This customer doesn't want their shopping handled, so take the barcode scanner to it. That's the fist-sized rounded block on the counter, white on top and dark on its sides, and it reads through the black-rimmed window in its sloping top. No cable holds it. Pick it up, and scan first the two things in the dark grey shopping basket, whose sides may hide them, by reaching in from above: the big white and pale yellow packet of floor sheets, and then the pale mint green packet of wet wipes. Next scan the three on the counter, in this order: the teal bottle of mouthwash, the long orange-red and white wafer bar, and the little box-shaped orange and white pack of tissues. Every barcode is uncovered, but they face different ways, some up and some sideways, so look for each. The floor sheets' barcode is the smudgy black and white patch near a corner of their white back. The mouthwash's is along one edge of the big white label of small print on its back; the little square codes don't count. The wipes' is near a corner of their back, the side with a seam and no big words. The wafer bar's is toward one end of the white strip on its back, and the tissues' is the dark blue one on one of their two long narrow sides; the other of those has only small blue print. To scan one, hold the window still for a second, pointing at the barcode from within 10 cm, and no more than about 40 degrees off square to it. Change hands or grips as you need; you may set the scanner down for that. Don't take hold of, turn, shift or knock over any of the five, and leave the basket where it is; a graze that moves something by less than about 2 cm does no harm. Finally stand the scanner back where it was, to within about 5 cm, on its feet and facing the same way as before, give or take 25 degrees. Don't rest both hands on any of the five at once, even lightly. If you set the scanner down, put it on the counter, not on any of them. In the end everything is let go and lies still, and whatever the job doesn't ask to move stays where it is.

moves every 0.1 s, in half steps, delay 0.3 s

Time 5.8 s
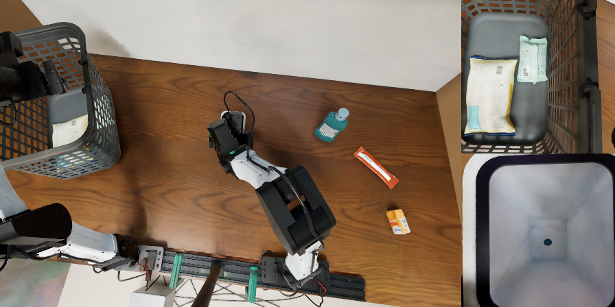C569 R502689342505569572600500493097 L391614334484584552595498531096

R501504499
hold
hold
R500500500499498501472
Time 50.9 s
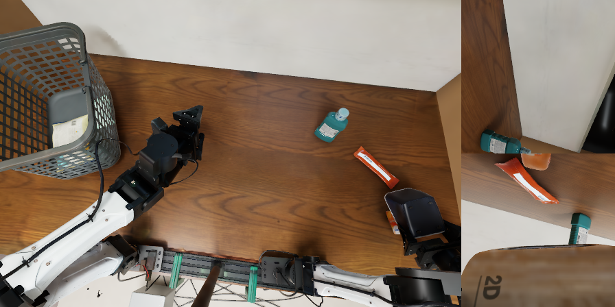C569 R627664266495552585407528478088 L480638326541531586506405532096

R422468566532466440490 L520498506490516501500
R420470563533466442490 L518496508490516501500
R418474562533464442490 L518496508490516501500
R416476559530464445490 L518496508492516500500
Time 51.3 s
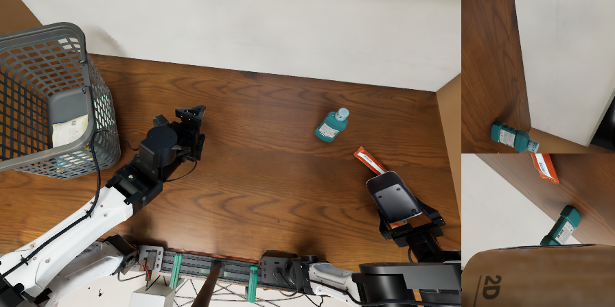C569 R614663278498541591432567468088 L481640326545538580511408538096

R413476553529464446490 L517496506492516500500
R412478549527464447490 L517498506490516501500
R412480546527464450490 L517498506490516501500
R412486543526464451490 L518496508490516501500
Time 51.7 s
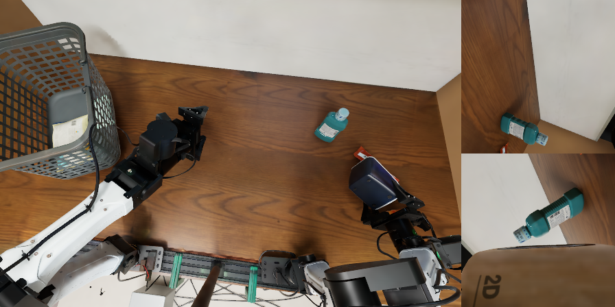C569 R604661286495530595464588470088 L482642326549543576514410542096

R411490542523466454490 L517496506490516501500
R411492542522468453490 L517496506490516501500
R412494541522470453490 L515496508490516501500
R418498541522474450490 L515496508489516500500
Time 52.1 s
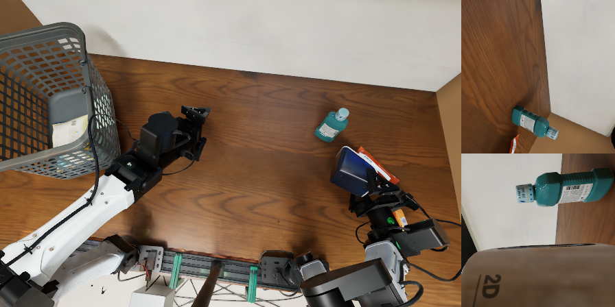C569 R590658294485519597505598482088 L483644326552549569519414547096

R422502542522478450490 L515496508490516498500
R426504544523482446490 L517496506490516498500
R430510548525484444490 L515498505490516501500
R434514550529488443490 L514498506490516501500
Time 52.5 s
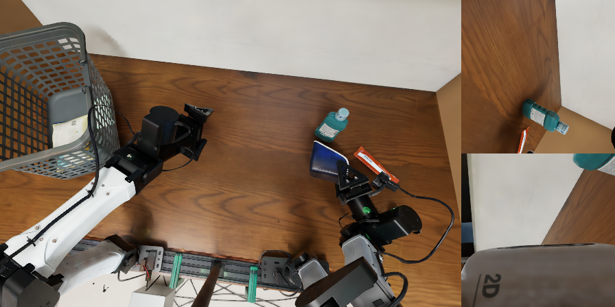C569 R572655301467509594541591505088 L484646327556556561524418552096

R436516551532490440490 L515496508492516500500
R434516553533492442490 L515498508490516498500
R434516556538494441490 L514498506490516498500
R434516558540496441490 L514498506489516500500
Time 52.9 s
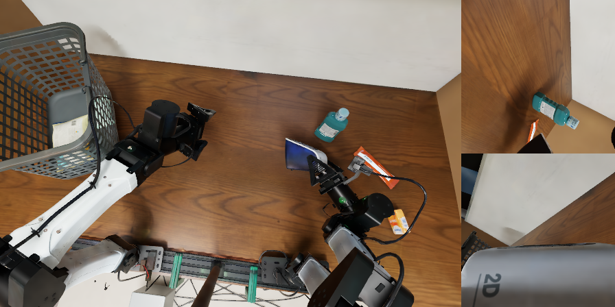C569 R558655307454505589560575527088 L485648326558560555529422555096

R433516560542496439490 L514498506490516498500
R434512564546496438490 L515496508492516500500
R434502570555496436490 L518500511492514500500
R433498575560496436490 L521502514493512498500
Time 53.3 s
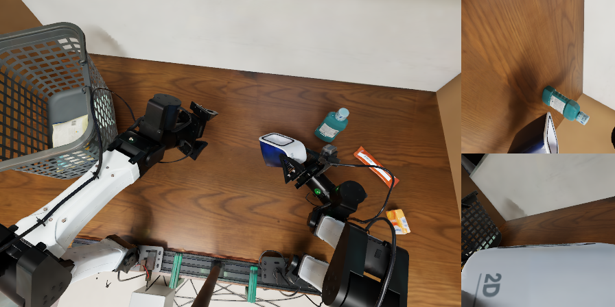C569 R539659313440504580572546552088 L486650326561565546534427559096

R428500575562496437490 L525508518494510500500
R425502575563494439490 L528512518494506500500
R432500571559496443490 L528512518496506501500
R439500567556498448490 L526510517
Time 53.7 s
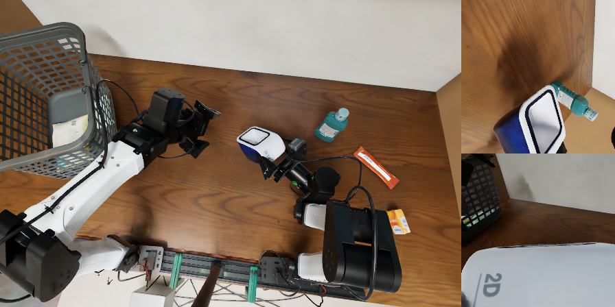C569 R523661319430504571571509569088 L488652327562568540539430560096

R457498559547502459490 L525504515
R467500553540504466490 L525500512
R483498546528508477490 L522494512
R491496541523508484490 L519490512
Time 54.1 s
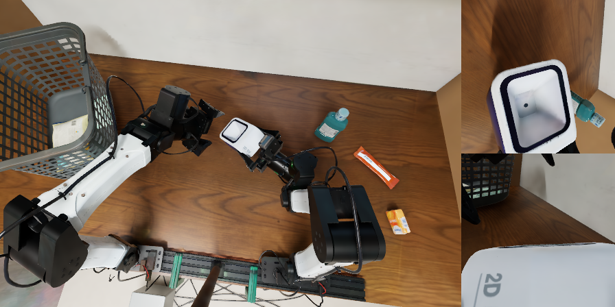C569 R512663325424505565562478575088 L490656329561570538540432561096

R500494535516510491490 L517490512
R504494534513510493490 L517490512
R504490531510512496490 L515490510
R504490531509512497490 L515488510
